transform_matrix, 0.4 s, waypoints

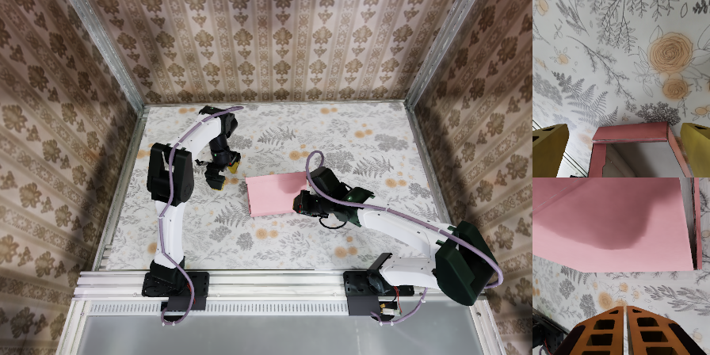R 213 -70 113, 32 52 -79, 3 -84 -54, 0. L 333 165 76, -32 -6 -95, 90 -35 -28, 86. Camera -169 0 946, 50 3 -86, 0 -100 -3
right matrix: 0.947 0.028 0.321 0.213 -0.152 -0.841 0.519 -0.070 0.285 -0.540 -0.792 0.113; gripper: 0.000
left matrix: 0.313 0.896 -0.316 0.333 0.936 -0.347 -0.055 0.165 -0.159 -0.278 -0.947 0.076; gripper: 0.086

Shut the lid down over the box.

right matrix: 0.890 0.120 0.440 0.245 -0.100 -0.891 0.444 -0.040 0.445 -0.439 -0.780 0.142
left matrix: 0.308 0.900 -0.310 0.333 0.937 -0.343 -0.064 0.165 -0.163 -0.271 -0.949 0.075
